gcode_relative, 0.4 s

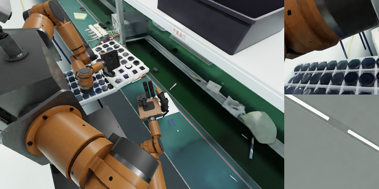R 389 -164 220, 13 19 97, 23 -96 16, 70, tips -97 -70 152, -118 -143 154, -93 -161 152, -38 -90 42, -19 -109 34. L 281 306 91, -42 72 -55, 73 63 27, 44, tips -93 73 149, -109 131 149, -73 135 149, -37 90 42, -19 109 35. Camera 70 -559 823, 32 51 -80, 84 -54 0

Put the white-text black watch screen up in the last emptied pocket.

T1 G91 G1 X0.0 Y0.0 Z0.0 A0.0 B0.0 C0.0 S68.2
T2 G91 G1 X-0.5 Y-0.2 Z-14.8 A0.0 B0.0 C0.0 S42.1
